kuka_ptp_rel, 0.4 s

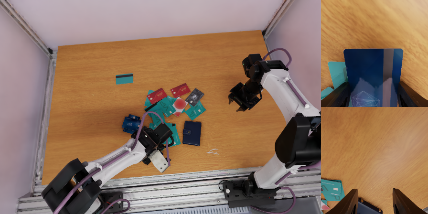R joints -2 108 86 -74 -8 52, 328 -292 93, -11 14 -98, -81 -58 1, 37. L joints -52 99 55 -43 -1 87, 181 74 15, 4 -4 -100, -65 76 -5, 53. Camera 68 32 864, 34 -1 -94, -9 -100 -2

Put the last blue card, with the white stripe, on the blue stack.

R: GRIP(37.0)
L: PTP_REL {A1 0.00, A2 -2.61, A3 4.70, A4 -7.47, A5 0.01, A6 0.00}
L: GRIP(49.1)
